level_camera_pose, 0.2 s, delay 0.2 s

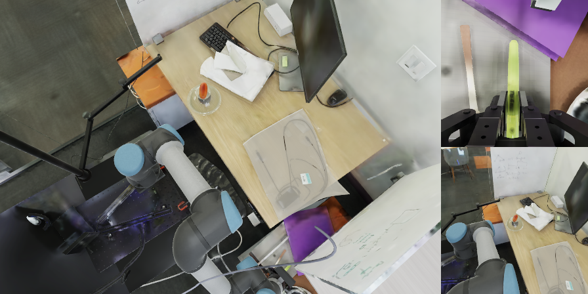R 282 1411 -167, 40 90 19, 67 -15 -73, 10. Camera 1309, 0 95 31, 100 0 0
R571853208540590519567485427010

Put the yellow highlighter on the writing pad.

R571854208540590519567485427000
